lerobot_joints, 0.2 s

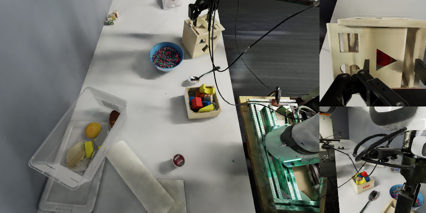R joints -29 21 -27 -98 5 115 8, 524 375 166, 4 -9 -99, -44 89 -10, 71. Camera -180 526 627, 45 5 -89, 6 -100 -2
{"j1.pos": -28.8, "j2.pos": 20.7, "j3.pos": -27.2, "j4.pos": -97.5, "j5.pos": 4.5, "j6.pos": 115.4, "j7.pos": 8.0, "grip.pos": 80}

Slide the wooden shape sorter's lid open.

{"j1.pos": -29.1, "j2.pos": 21.5, "j3.pos": -27.1, "j4.pos": -96.6, "j5.pos": 4.9, "j6.pos": 115.2, "j7.pos": 8.1, "grip.pos": 80}
